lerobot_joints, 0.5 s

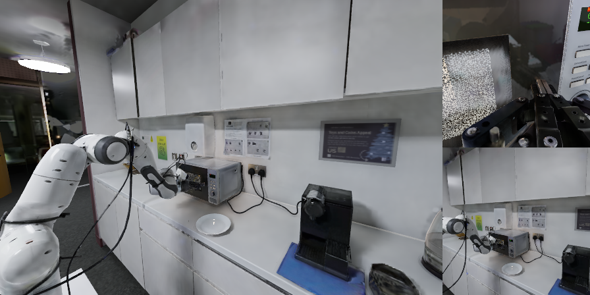R joints 3 26 9 -109 -134 131 -32, 786 46 139, 92 -37 -14, -38 -93 -3, 0. Camera -7 -703 540, 80 59 -13, 59 -81 -2
{"j1.pos": 2.8, "j2.pos": 25.6, "j3.pos": 8.6, "j4.pos": -109.4, "j5.pos": -133.7, "j6.pos": 131.4, "j7.pos": -32.0, "grip.pos": 0}

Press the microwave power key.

{"j1.pos": 0.7, "j2.pos": 18.7, "j3.pos": 7.7, "j4.pos": -119.8, "j5.pos": -144.4, "j6.pos": 128.8, "j7.pos": -24.5, "grip.pos": 0}
